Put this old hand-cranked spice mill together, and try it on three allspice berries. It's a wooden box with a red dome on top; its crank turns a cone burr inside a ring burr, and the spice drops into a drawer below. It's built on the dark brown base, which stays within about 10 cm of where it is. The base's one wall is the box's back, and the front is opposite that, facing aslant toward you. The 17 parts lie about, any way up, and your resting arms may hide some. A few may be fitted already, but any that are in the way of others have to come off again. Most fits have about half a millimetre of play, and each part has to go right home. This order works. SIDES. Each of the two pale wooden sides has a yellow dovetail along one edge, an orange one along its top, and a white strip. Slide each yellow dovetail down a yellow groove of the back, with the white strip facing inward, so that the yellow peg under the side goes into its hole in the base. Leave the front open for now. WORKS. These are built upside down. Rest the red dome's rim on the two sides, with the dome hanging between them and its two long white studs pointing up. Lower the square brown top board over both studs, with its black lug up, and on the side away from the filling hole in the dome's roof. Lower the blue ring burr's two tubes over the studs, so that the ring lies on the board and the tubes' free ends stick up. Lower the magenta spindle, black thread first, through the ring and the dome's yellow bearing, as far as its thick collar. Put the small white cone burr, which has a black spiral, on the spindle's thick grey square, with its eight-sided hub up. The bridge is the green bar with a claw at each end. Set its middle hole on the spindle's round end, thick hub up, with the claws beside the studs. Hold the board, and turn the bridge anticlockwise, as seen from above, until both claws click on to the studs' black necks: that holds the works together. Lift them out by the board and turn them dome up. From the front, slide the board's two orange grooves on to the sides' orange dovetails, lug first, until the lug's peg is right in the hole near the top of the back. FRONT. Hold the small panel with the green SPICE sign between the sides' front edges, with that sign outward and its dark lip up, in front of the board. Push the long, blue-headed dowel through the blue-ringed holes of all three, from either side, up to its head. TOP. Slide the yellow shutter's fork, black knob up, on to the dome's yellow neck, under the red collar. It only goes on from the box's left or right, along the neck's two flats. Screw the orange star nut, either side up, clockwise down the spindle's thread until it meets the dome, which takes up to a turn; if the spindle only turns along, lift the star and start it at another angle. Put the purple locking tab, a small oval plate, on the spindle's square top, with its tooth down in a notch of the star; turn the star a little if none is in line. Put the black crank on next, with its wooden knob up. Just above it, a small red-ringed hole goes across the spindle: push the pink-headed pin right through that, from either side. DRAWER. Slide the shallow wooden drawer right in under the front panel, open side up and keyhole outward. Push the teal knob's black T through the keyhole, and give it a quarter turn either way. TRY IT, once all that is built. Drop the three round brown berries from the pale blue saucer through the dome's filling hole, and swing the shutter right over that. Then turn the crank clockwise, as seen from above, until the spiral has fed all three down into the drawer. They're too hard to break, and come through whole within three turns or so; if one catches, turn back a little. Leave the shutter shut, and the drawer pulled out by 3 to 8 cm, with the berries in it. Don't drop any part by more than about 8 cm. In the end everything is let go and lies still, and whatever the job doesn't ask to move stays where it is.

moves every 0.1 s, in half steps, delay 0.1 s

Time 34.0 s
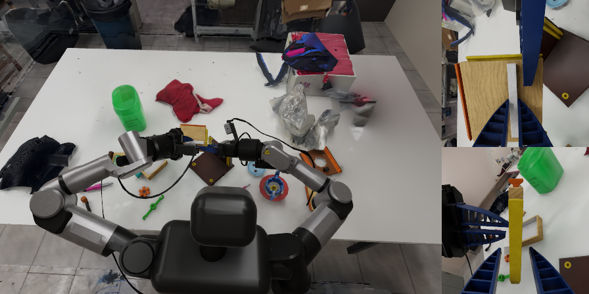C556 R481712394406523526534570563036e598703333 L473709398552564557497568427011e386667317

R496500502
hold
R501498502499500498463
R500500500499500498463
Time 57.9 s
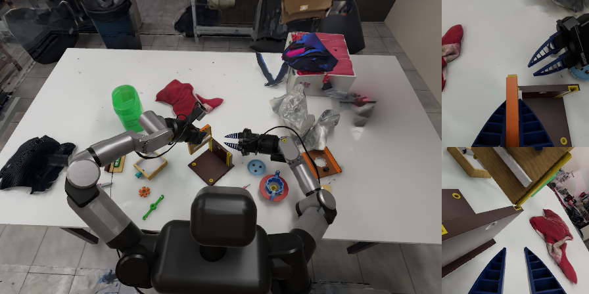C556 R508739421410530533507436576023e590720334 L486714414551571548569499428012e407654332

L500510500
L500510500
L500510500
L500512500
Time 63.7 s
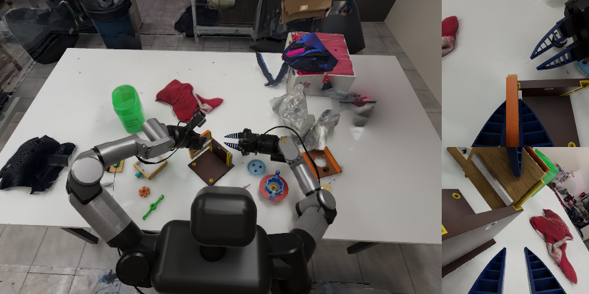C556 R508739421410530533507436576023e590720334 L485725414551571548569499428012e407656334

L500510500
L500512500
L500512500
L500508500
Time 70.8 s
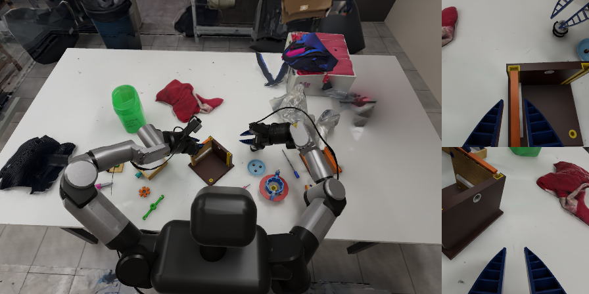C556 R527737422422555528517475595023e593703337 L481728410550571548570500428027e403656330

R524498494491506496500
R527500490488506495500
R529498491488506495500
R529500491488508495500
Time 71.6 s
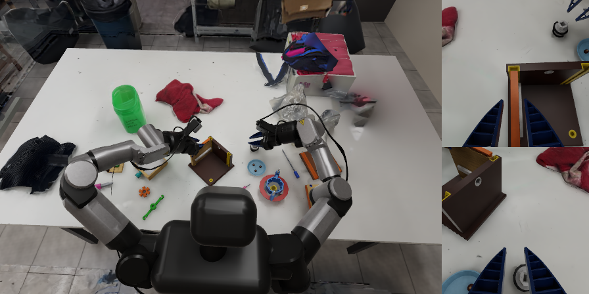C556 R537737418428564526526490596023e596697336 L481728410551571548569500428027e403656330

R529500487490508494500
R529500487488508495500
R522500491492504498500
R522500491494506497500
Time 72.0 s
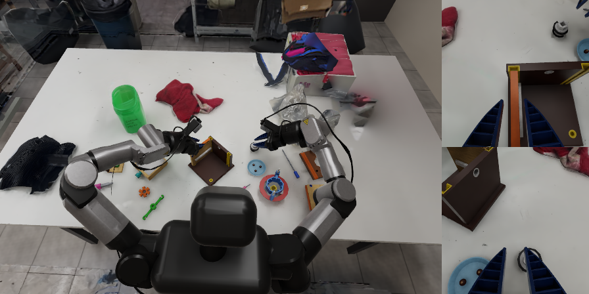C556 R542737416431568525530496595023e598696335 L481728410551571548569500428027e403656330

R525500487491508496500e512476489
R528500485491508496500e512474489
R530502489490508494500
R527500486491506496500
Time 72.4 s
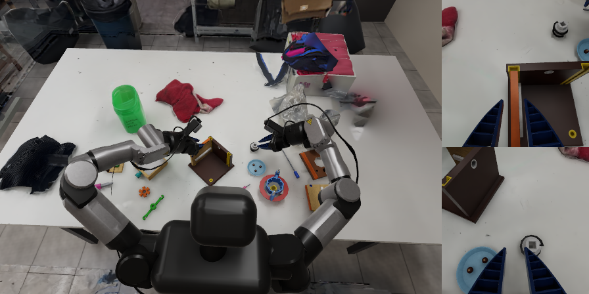C556 R548738413434571524536502593023e600692333 L481728409551571548569500428027e403656330

R525498487491506496500
R527500488491508496500
R527500486491508496500
R528500485493508495500
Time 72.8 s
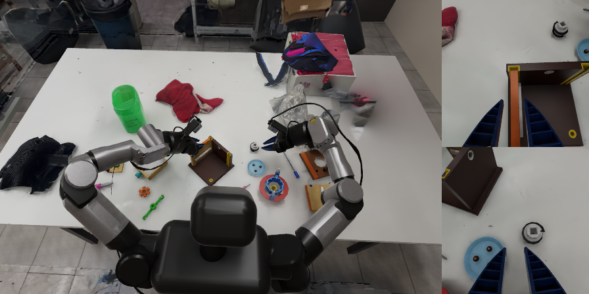C556 R553738411437574522541507591023e601690331 L481728409551571548569500428027e403656330

R527500486493508495500e511476487
R528502485491508496500e510474488
R531502486491508496500
R518500491494504497500
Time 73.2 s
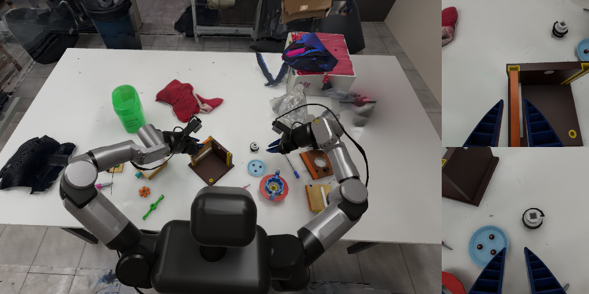C556 R558739408440577521546511588023e603687329 L481728409551571548569500428027e403656330

R518498491495506496500
R523500488494508497500
R528502485494508497500
R527502483491508496500
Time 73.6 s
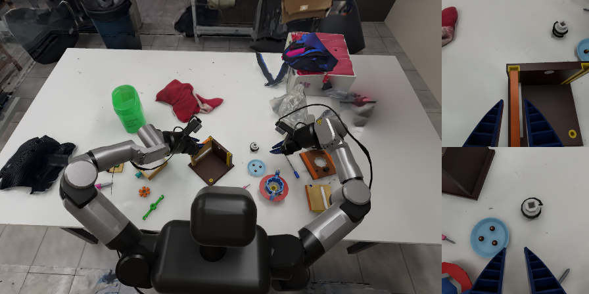C556 R562738406443579521550514585023e605685327 L481728409551571548569500428027e403656330

R526502481491508496500e506480490
R526502484493508495500e505478488
R522500491495506496500
R518500491494506497500
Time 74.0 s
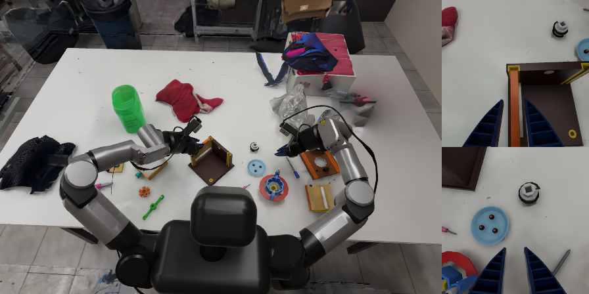C556 R567739402446582519555517582023e606682325 L481728409551571548569500428027e403656330

R522500486492508498500
R528500485493510495500
R530500484493510495500
R526500484493508495500
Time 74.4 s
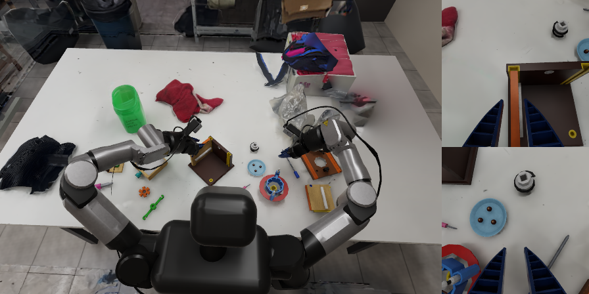C556 R571740400449584518561520577023e607681324 L481728409551571548569500428027e403656330

R526500484493508495500
R517500489496504497500e502480492
R518500488496506497500e502480490
R527500486493508495500
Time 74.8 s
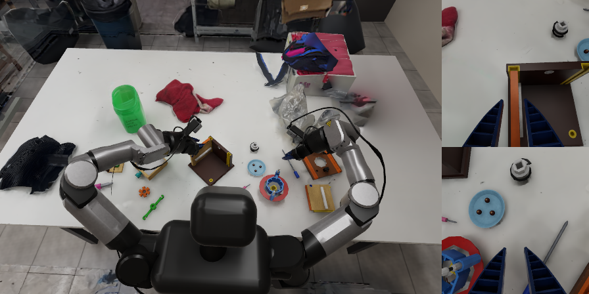C556 R575740397452586516564522573023e608679322 L481728409551571548569500428027e403656330

R527500483493510495500
R527502483493510495500
R527502483493508495500
R526500484493508495500
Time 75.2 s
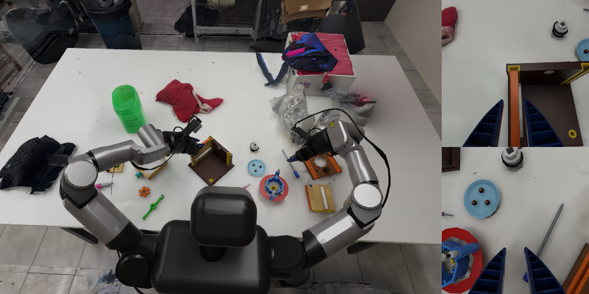C556 R581740394456588515570524568023e609677320 L481728409551571548569500428027e403656330

R518498491496506497500
R518500488496508497500
R523502483495510496500e504482486
R526504481494510494500e502480487
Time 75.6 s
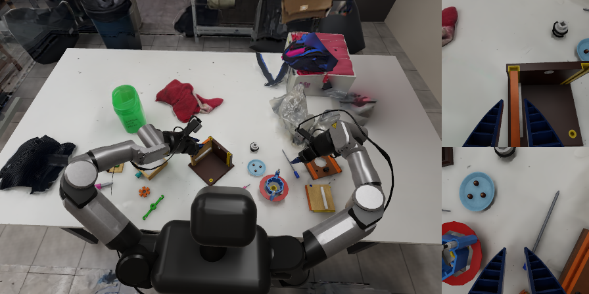C556 R585741391459590514574524563023e609676319 L481728409551571548569500428027e403656330

R525500482494510494500
R525500482493510495500
R525500482493508495500
R525502482493510495500
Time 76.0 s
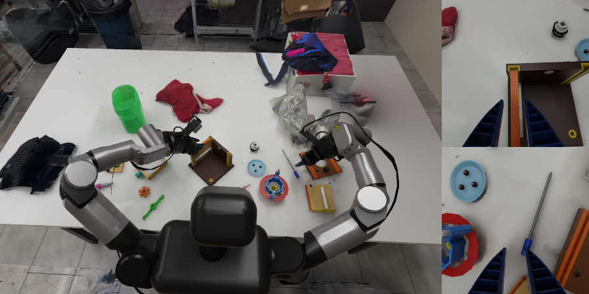C556 R589741388463592512579524556023e610674316 L481728409551571548569500428027e403656330

R526502481494510494500
R525502480494510494500
R524502481494510494500
R524502481493510495500
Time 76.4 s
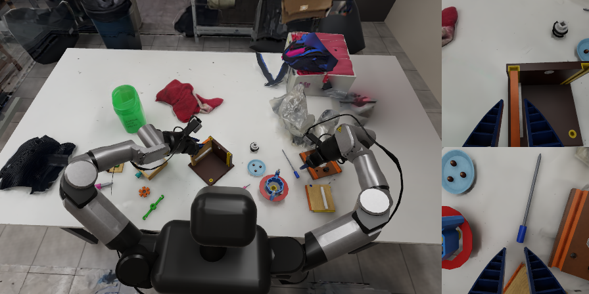C556 R594742384468594511584523549023e611673314 L481728409551571548569500428027e403656330

R522502482493510495500
R522502482494510494500
R521502480494510494500e502484483
R522502477494510494500e502484483
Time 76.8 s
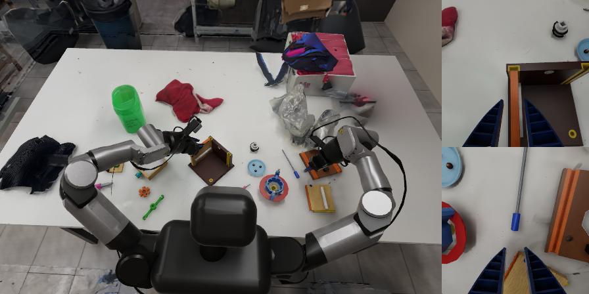C556 R599743380472596508588522542023e612672312 L481728409551571548569500428027e403656330

R523500479496510493500
R523502479496510493500
R517502484495510496500
R517502484495510496500
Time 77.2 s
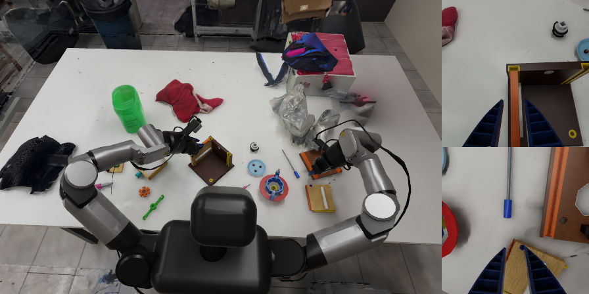C556 R603743376476597507591520535023e612670309 L481728409551571548569500428027e403656330

R521502480494510494500
R521504475494512494500
R519504476494512494500
R519504476496510493500
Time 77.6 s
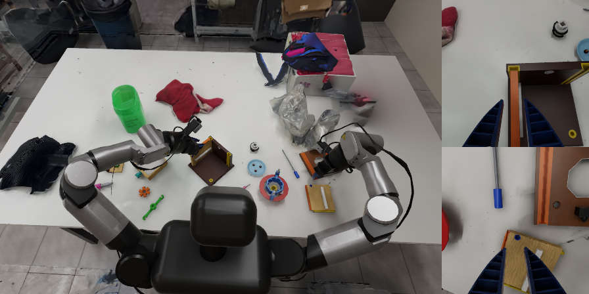C556 R607744372481598505595517526023e613670307 L481728409551571548569500428027e403656330

R514502484497506495500
R512502484497508495500
R515504481496510493500
R516504478496510493500
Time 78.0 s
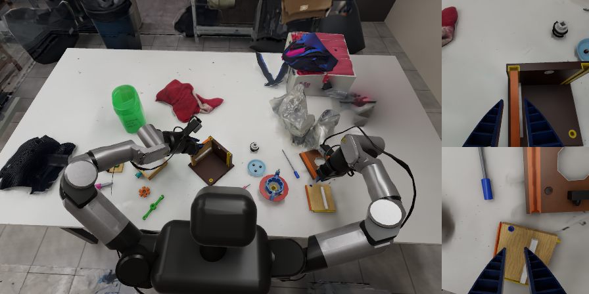C556 R610745369486599504597513520023e614669304 L481728409551571548569500428027e403656330

R514502479495510496500
R510502481495508496500
R511504483497508495500
R509502486498506496500
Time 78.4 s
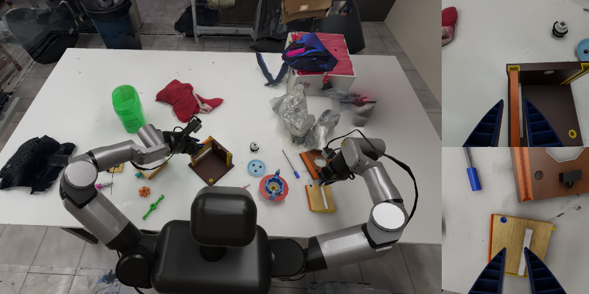C556 R613746365490599502599510513023e615669302 L481728409551571548569500428027e403656330

R510502488498506496500
R508502489498506496500
R507502487498506496500
R505502488498504496500
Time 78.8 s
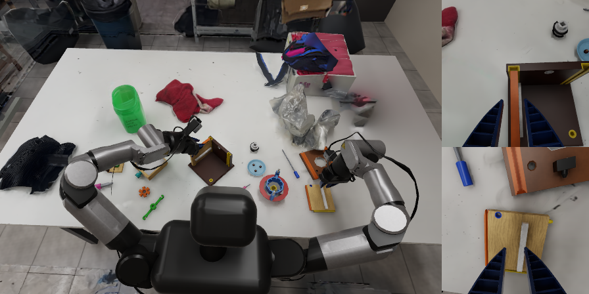C556 R614747363492600501599508508023e615669300 L481728409551571548569500428027e403656330

R505502488498504496500
R504500491
R504500491498504496500
R506502490498504496500
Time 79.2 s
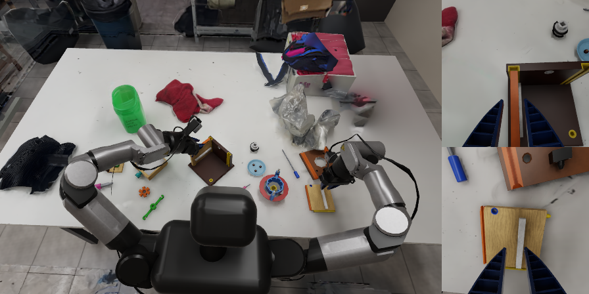C556 R615747361495600500600505505023e615669299 L481728409551571548569500428027e403656330

R504502491499504498500
R506502490499504498500
R506502490498504496500
R504502491498504496500
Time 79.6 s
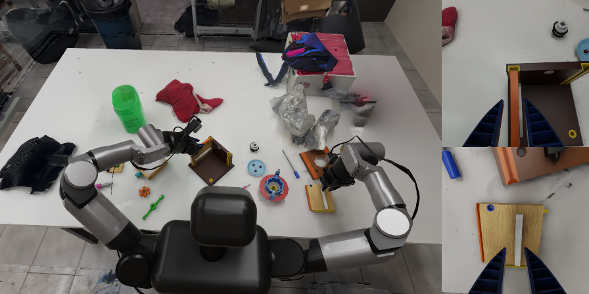C556 R616747359496600499600504503023e616669298 L481728409551571548569500428027e403656330

R504502491499504498500
R506500490499504498500
R505500493
R503500496
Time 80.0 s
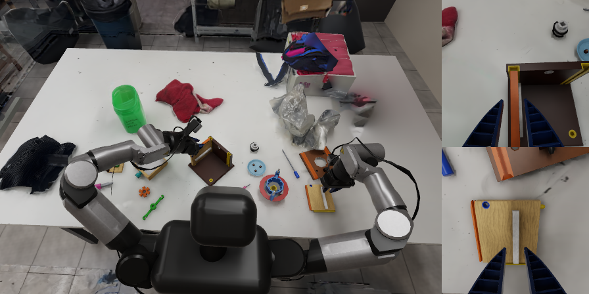C556 R617748358498600499600502500023e616669297 L481728409551571548569500428027e403656330

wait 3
R501510497499502498500
R501518497
R499520498
R501520497
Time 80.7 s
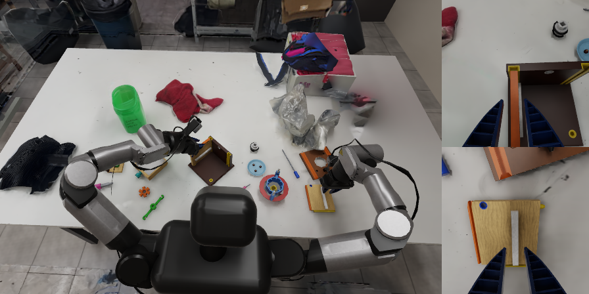C556 R617749358499600499600501499023e616669296 L481728409551571548569500428027e403656330

R499518498
R498516496
R499514498
R501514497
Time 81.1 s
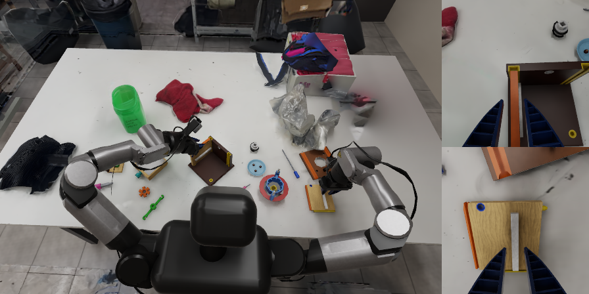C556 R617753357499600499600501499023e616669297 L481728409551571548569500428027e403656330

R501512497
R499510498
R499510498
R499512498
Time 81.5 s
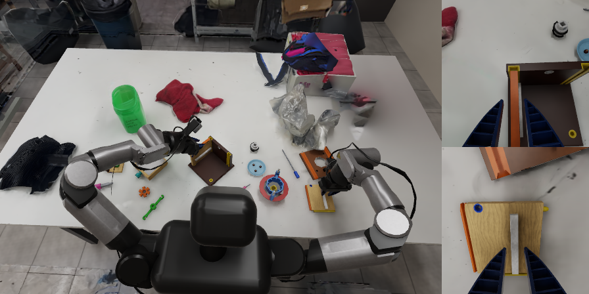C556 R617754357499600498600501499023e616670297 L481728409551571548569500428027e403656330

R499512498
R499512498
R500512500
R499512498
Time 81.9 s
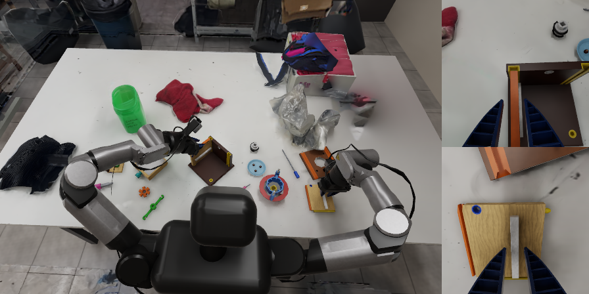C556 R617756357499600498600501499023e616670297 L481728409551571548569500428027e403656330

R499510498
R499510498
R500512500
R499508498
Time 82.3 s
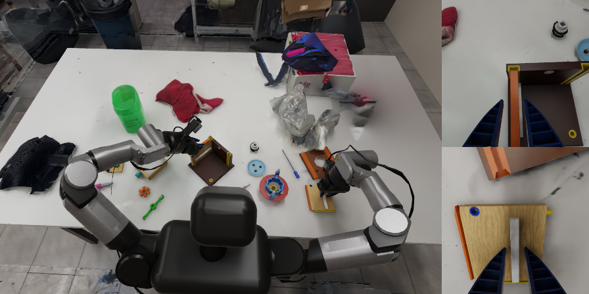C556 R617758357499600499600501499023e616670297 L481728409551571548569500428027e403656330

R501504497
R500502500502500499476
R500502500502500499476
R499500498500500500489
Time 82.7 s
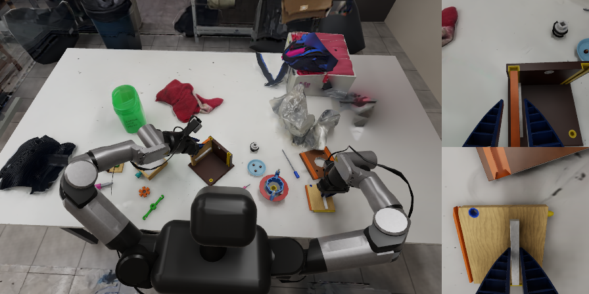C556 R617759357499600499600501499011e616670297 L481728409551571548569500428027e403656330

R501500497500500500490
R501502497500500500490
R499502498500500500490
hold
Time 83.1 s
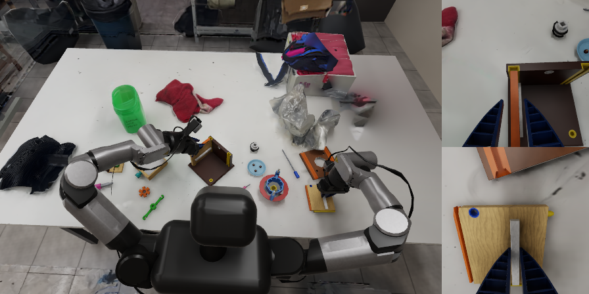C556 R617759357499600499600501499010e616670297 L481728409551571548569500428027e403656330

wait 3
R499488503 L504496498496500497507
R500478504 L509492495494500494507
R500468509 L507490496494498492500
R498466513504500498490 L506490494492498493500
R498470513 L505490497493498495500
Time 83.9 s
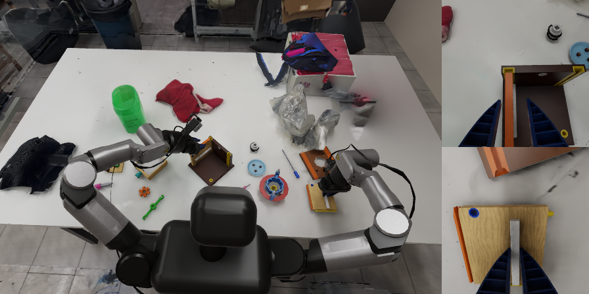C556 R617755357500600498600500499011e616670297 L482727408553571545569494428033e402657331

R498474517504498498490 L506492499495498496500
R498476522505498497490 L505494497495500496500
R498474526505498497490 L505494497494500497500
R497474524505498497490 L505494497494498497500
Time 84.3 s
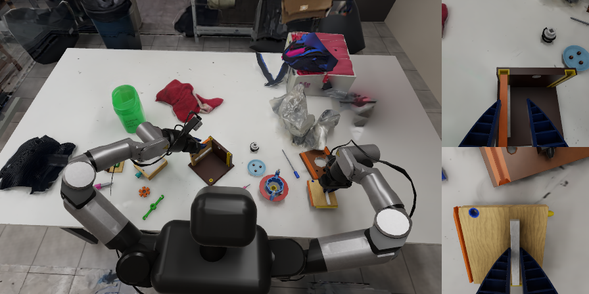C556 R617750360501600500600499500011e616669297 L484725407555572543569489429033e402657331

R498474526505498497490 L507494496495498496500
R498476526505498497490 L507494496495500496500
R497478524 L505496497495500498500
R495480525505500497490 L505496497495498498500
